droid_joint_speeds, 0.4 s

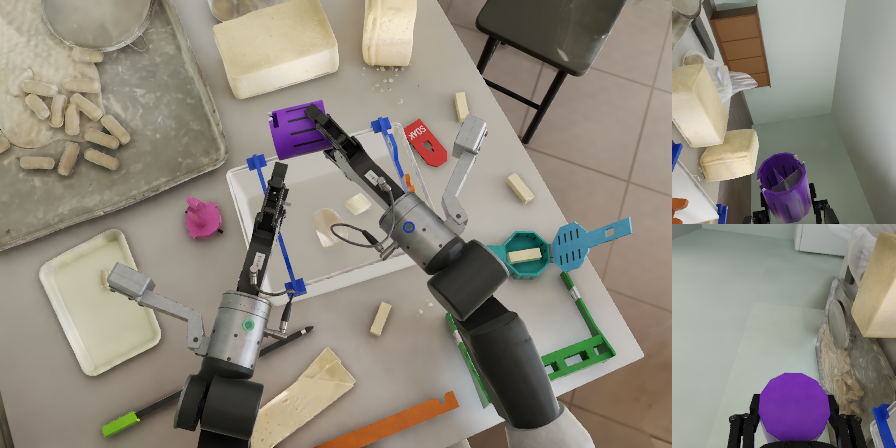R joints -4 -2 -4 -112 87 17 -18, 541 -97 234, 94 35 -2, 2 -9 -100, 60. L joints 4 3 20 -113 -90 16 15, 486 -24 232, 81 -58 1, -7 -8 99, 70. Camera 181 27 968, 30 -12 -94, -38 -93 0

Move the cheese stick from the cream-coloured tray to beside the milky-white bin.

[0.00, 0.16, -0.18, 0.07, 0.20, -0.26, 0.16, 0.29, -0.06, 0.11, 0.08, 0.07, -0.23, -0.25, -0.05, 0.00]
